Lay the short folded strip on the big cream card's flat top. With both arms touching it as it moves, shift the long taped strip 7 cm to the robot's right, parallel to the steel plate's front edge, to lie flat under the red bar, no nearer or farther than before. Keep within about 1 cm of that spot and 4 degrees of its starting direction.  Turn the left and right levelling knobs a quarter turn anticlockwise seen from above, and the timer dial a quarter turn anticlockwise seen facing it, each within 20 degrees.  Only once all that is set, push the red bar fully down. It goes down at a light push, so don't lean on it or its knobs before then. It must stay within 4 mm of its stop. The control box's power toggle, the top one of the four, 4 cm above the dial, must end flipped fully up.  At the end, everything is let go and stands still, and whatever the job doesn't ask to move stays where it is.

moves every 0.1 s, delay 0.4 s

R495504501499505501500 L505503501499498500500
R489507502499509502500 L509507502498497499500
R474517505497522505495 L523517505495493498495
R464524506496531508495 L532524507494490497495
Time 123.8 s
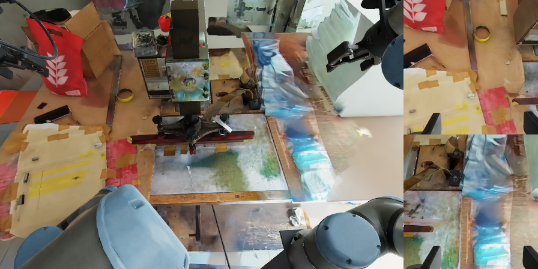C551 R592591375497588547600500506088 L387589370498587549600499506088

R452532508494542511490 L545532510491486496491
R449535509493545511495 L549535511490484496495
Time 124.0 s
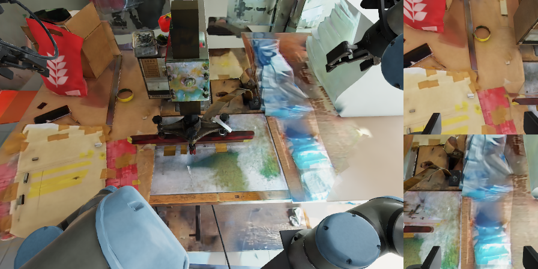C551 R590592376498588547600502500088 L388590370498588548600498508088

R445537510493547511491 L553538512489483495491
R445537510493547511495 L554539511489483495494
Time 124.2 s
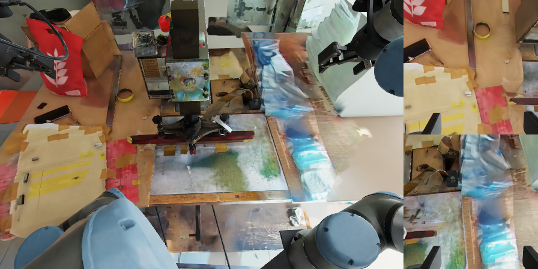C551 R584596377503590545598506482083 L393594371497589545599497514083

R444536510493547512491 L554539511489483495490
R444536510493548512495 L554539512489483495495
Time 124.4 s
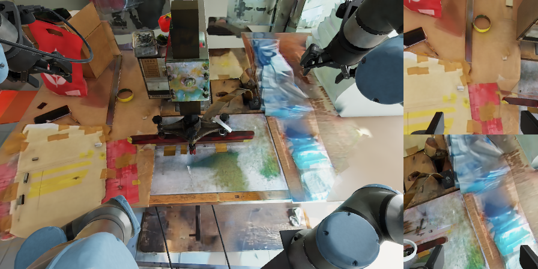C551 R575602378508592539589511456078 L402600373495592539597495523079

R443536510493548512491 L554537512490483496491
R444536510494547511500 L553537512490483496495
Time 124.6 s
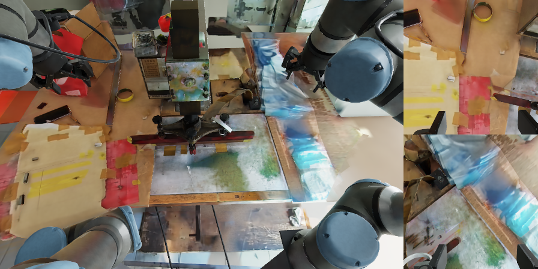C551 R565609380512594532571514431073 L411607375494595532594494534074

R444536510493547511491 L554537512489483496491
R444536510493547511500 L553538512489483495495
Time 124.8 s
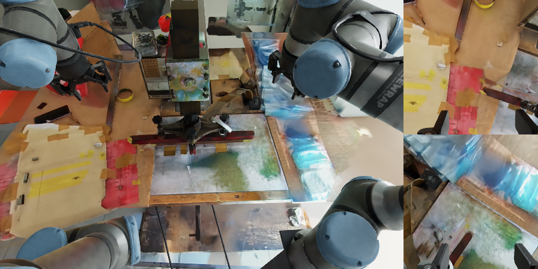C551 R555616381513596524547515413069 L421614377494597524589494544069

R447533509494544511492 L549534511490485495492
R451531508495541510500 L544531509491486496500
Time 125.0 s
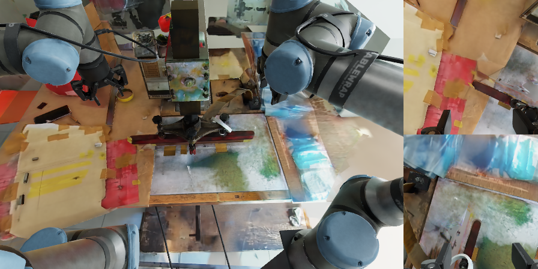C551 R545622383512598516517513402064 L431621379494598518584495554065

R465521506496529507500 L531521507494490497495
R476515505497520505500 L522515504496493498500
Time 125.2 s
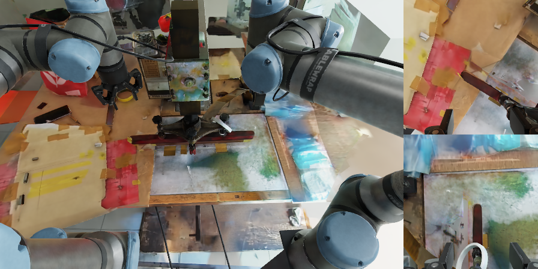C551 R535629385509599508487509401060 L440628382496599510578497563060

R489505503499508502500 L509505502499498499500
R495503501500504501500 L505502501
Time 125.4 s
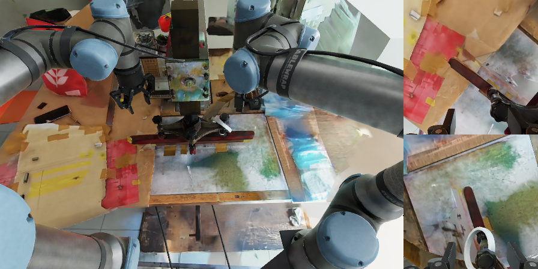C551 R526635386504600503462504408056 L448634383498600504572499570057

hold
hold
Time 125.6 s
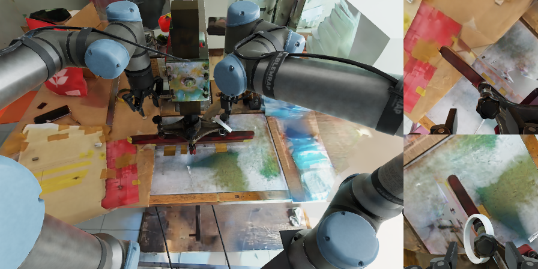C551 R522637387502600501450501413056 L452637384499600501568500573056

hold
hold
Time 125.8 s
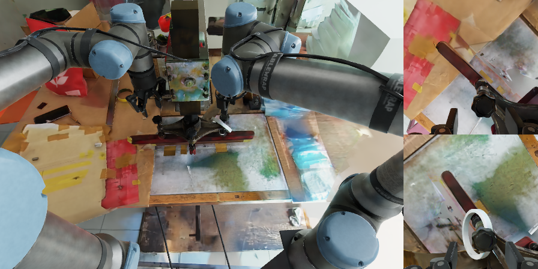C551 R520638387500600500446500416056 L454638384500600500567500574055

R497508500 L503508501
R493516500 L506517500
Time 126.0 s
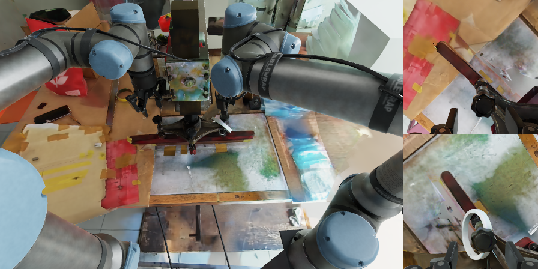C551 R520638387500600500446500416056 L454638384500600501568500574055

R492523500 L507525500499499500500
R494524500 L506526499
R497523500 L503523500
R499521500 L502521499
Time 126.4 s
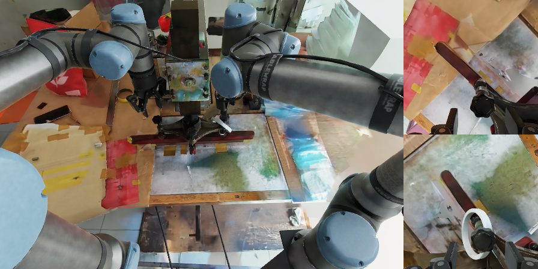C551 R519641387500600500446500416056 L455640385500600501568500574055

R500512500500499500462 L500512500500500500463
R500505500500499500462 L500505500500500500463
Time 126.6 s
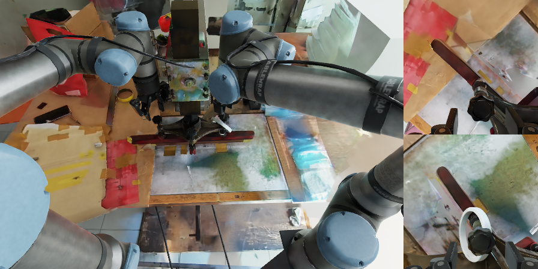C551 R518645387500600500446500416056 L456644385499600500567500574055

R500500500500500500463 L500500500500500500463
R500500500500500500479 L500500500500500500478
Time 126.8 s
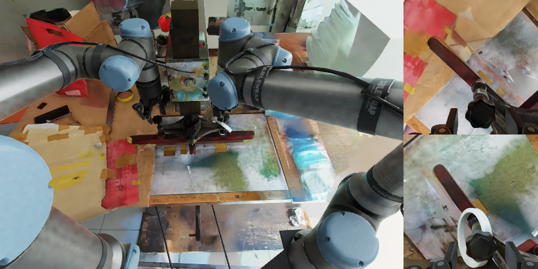C551 R517648387500600500446500416056 L456647385499600500567500574055

R500500500500500500481 L501500500500500499481
R500500500500500500481 L501500500500500499481
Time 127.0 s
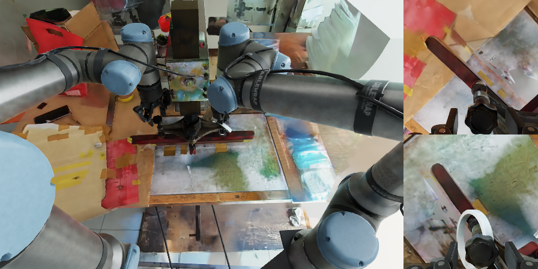C551 R517650387500600500447500415040 L456649385500600500567500574040

R500500500500495500481 L501500500500494499481
R500500500500489500490 L501500500500489500490
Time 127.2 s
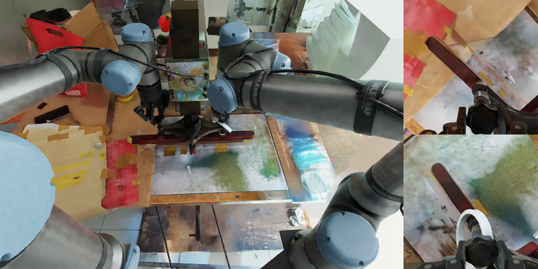C551 R517650387500600500446500416037 L456649384499600500567500574037

R500500500500472500490 L501500500500473500490
R500500500500461500490 L501500500500461500490
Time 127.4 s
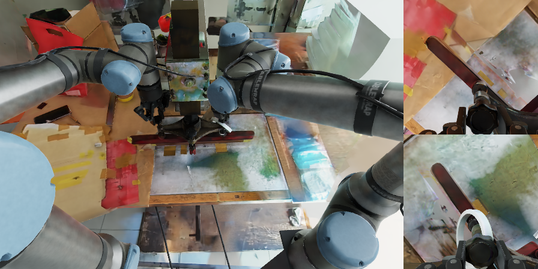C551 R517650387500600500447500415037 L456649384500600500567500574037

R500500500500447500490 L501500500500447500490
R500500501500442500490 L501500500500442499490
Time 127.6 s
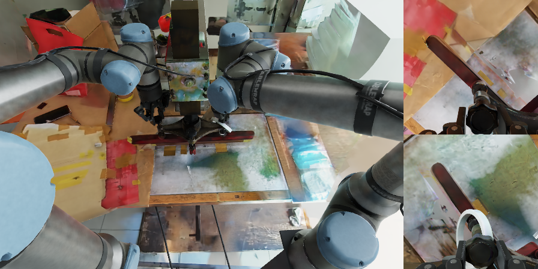C551 R517650387500600500451500413037 L456649384500600500562500578037

R500500501500438500490 L501500500500439499490
R500500501500439500490 L501500500500438499490
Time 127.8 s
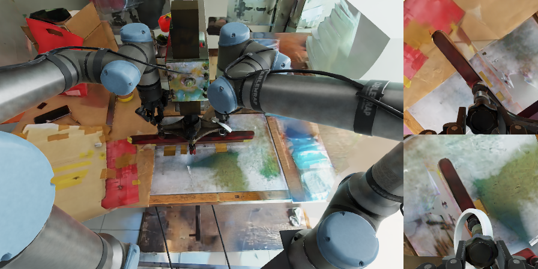C551 R517650387500600500472500404037 L456649384499600500544500590037

R500499501501444500490 L501499500500443500490
R500499501501449500490 L501499501500448500490
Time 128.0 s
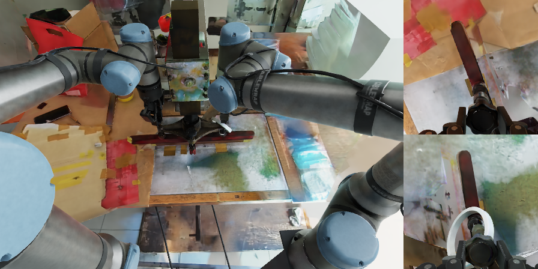C551 R517650387500600500508500400037 L456649384499600500509500600037

R500499502500464500490 L501499501500464500490
R499499502500475500490 L501499501501476500490
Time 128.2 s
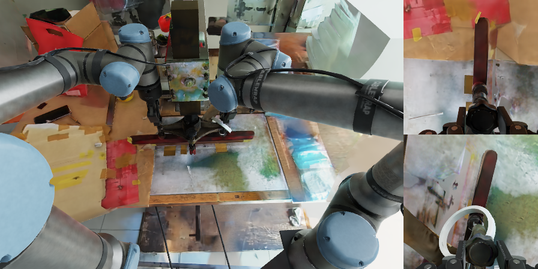C551 R517650387500600500545500411037 L456649384500600500471500596037

R499499502500490500515 L500499501501490500515
R499500502501495500515 L500500501501496500515
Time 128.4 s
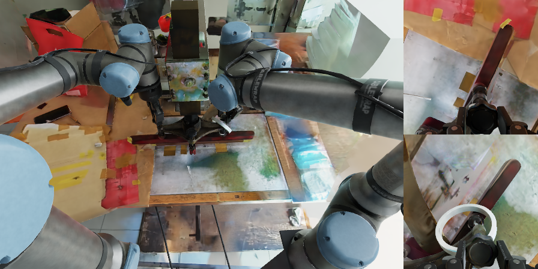C551 R518650387500600500571500430037 L456649384500600499441500581037

R499500502501500500515 L500500500500500500515
R499500500500500500508 L500500500500500500509
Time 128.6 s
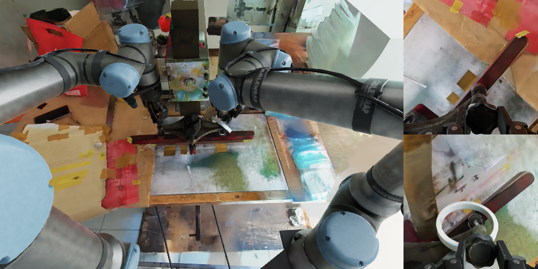C551 R518650387500600500583500444037 L456649384500600499428500569037

hold
hold
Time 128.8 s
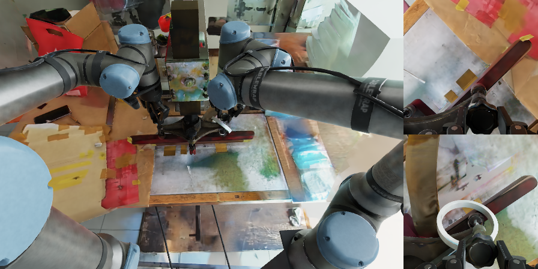C551 R518650387500600500585500447044 L456649384500600500425500566043

hold
hold
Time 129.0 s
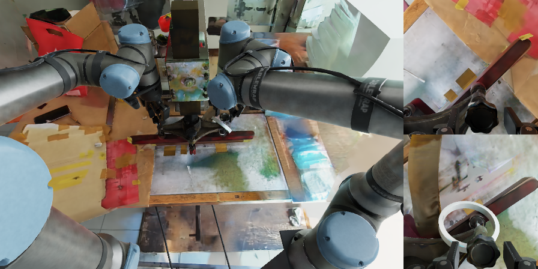C551 R517649387500600501585500447052 L456649384500600500425500567052

L498493498
L497486497
L496480488501496500500
L496481480502492499500
L500492461503484498500
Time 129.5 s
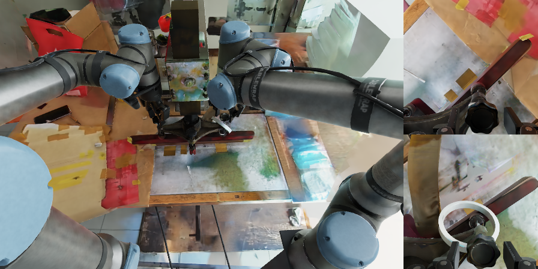C551 R517650387500600500585500447052 L456649384500600500425500566052

L503503449504479498500
L507510446504476498500
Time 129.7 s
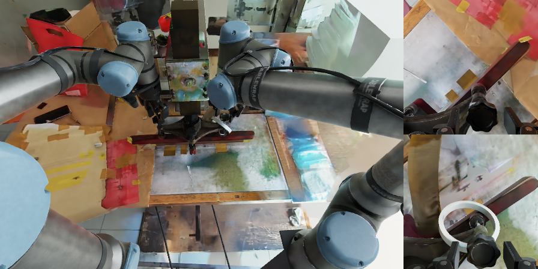C551 R517650387500600500585500447052 L456646383500600500425500566052

L507510452504478498500
L514519457504475498500
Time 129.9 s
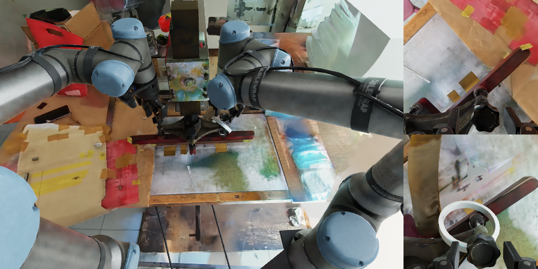C551 R517650387500600500585500447052 L455643379500600501421500561052

L521529457504471498500
L529540472504471499492
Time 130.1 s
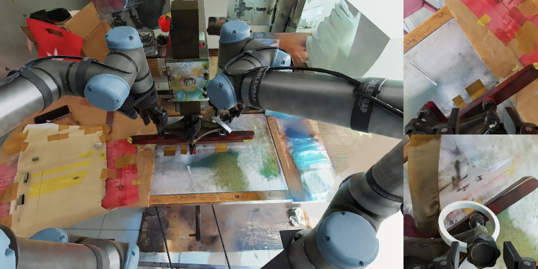C551 R517650387500600500585500447052 L456645367502600505411499546052

L532544486503475500492
L537550501502478500487
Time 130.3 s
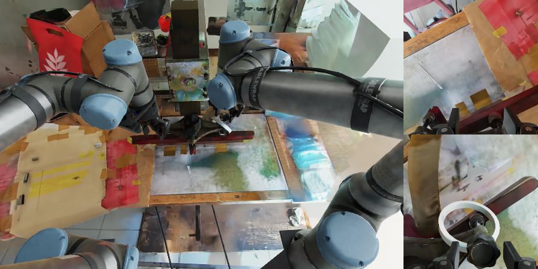C551 R517650387500600500585500447052 L458647359502600507406500534052

L540553504501477500494
L539553506501478500490
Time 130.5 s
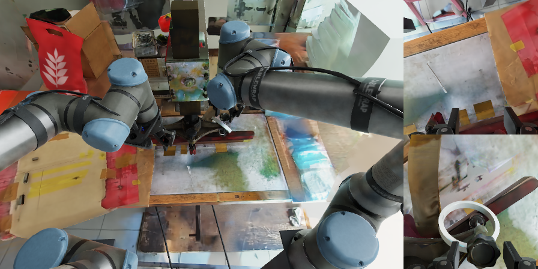C551 R517650387500600500585500447052 L463654352502599510401500514052

L537550505501479500495
L526536505502485500494
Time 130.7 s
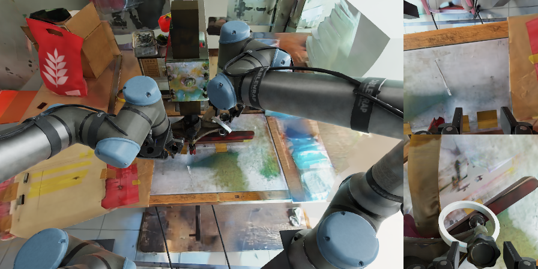C551 R517650387500600500585500447052 L470662352500599512400500500044

L518524503501490500500
L507510502501496501500
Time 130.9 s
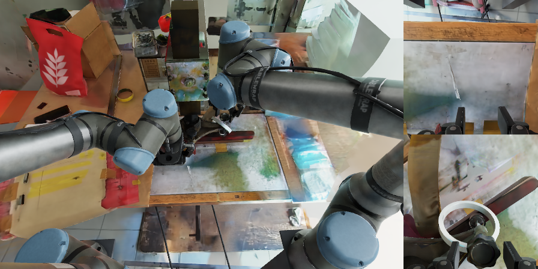C551 R517650387500600500585500447052 L477672353498599512401500486038

L504504501
hold
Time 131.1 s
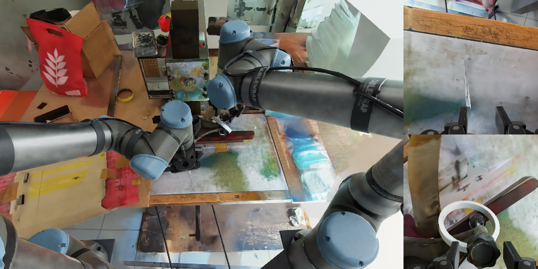C551 R517650387500600500585500447052 L483680354497599513403500475034

hold
hold
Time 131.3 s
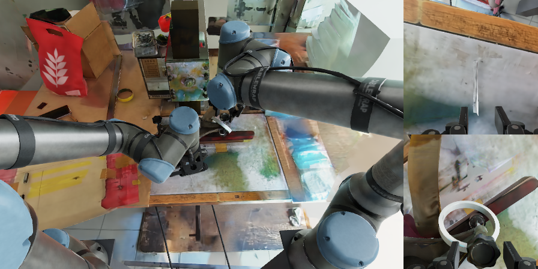C551 R517650387500600500585500447052 L484682355496599513404500471032

hold
L500507500
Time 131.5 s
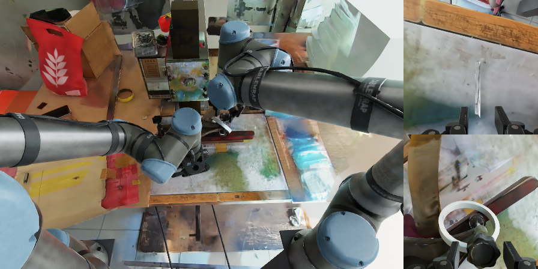C551 R517650387500600500585500447052 L485682355496599514404500471032

L500514499
L500523499500501500495
L500525498499501500495
L500523499499501500493
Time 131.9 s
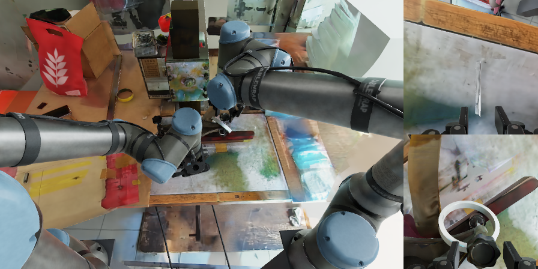C551 R517650387500600500585500447052 L485682355496599514404500471032

L500519499
L500515499
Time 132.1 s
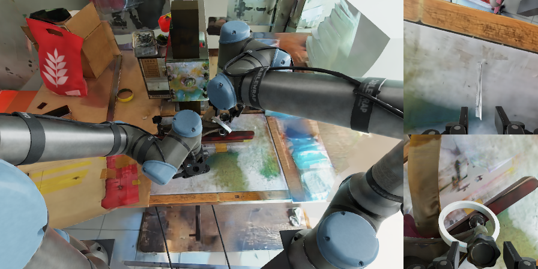C551 R517650387500600500585500447052 L485686355496599514404500471032

L499514499
L499508499500500500475
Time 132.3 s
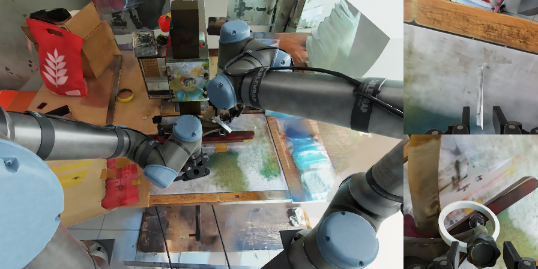C551 R517650387500600500585500447052 L485691355496599513404500472027

L499504499500500500475
L500501500500500500475
